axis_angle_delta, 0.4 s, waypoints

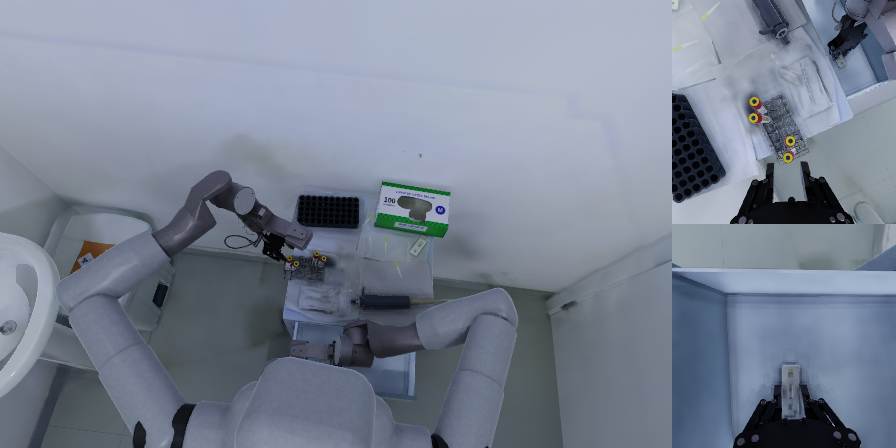R 191 -21 -106, 0 18 -98, 100 0 0, 21. L 419 128 124, -13 -37 -92, -92 38 -2, 30. Camera 55 -23 1147, 41 3 -91, 11 -99 2

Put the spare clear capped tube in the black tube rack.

right position: 0.0 0.0 0.3; gripper: 3.1
left position: -0.4 -0.3 -0.8; rotation: 0.56 0.25 -0.79 2.9; gripper: 3.0
